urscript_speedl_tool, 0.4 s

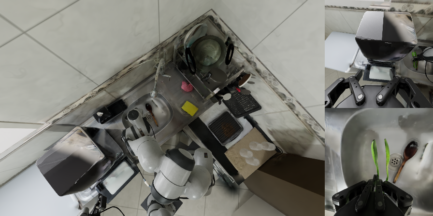R -171 1172 49, 0 99 -13, 72 8 69, 4. L -346 772 -354, -40 86 31, 65 3 76, 90. Camera 1315, 0 99 16, 100 0 0

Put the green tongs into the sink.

speedl(in_tool([0.027, -0.006, 0.106, 0.00, 0.00, -0.01]), a=5) # right
rq_move(255) # right
speedl(in_tool([0.000, 0.000, 0.000, 0.00, 0.00, 0.00]), a=5) # left
rq_move(0) # left
